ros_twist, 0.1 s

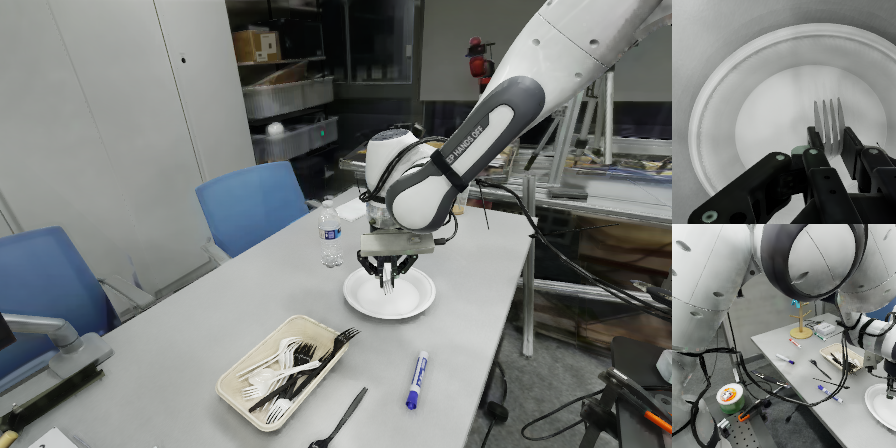R 633 -162 70, 4 -7 -100, 86 52 0, 20. Camera 365 404 535, 52 -73 -44, -83 -55 -7

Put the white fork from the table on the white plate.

twist: {linear: {x: 0.011, y: -0.007, z: -0.091}, angular: {x: 0.00, y: 0.00, z: 0.00}}
gripper: {position: 0.000}
